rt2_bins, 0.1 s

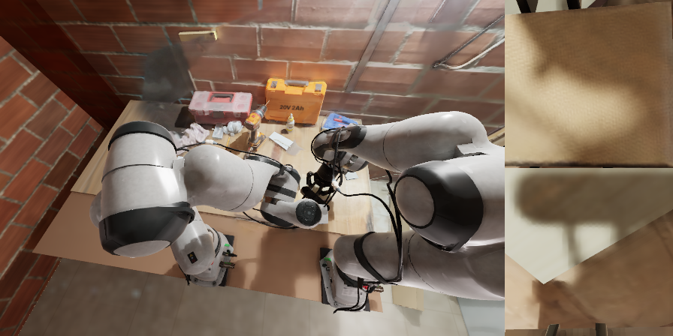R 274 -143 91, -39 31 -86, -57 -82 -4, 26. L 171 -81 79, 28 -3 -96, -61 -78 -15, 41. Camera -99 20 929, 49 13 -86, 14 -99 -7

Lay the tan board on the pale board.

0 133 124 128 127 128 116 184 136 126 128 128 128 116 142
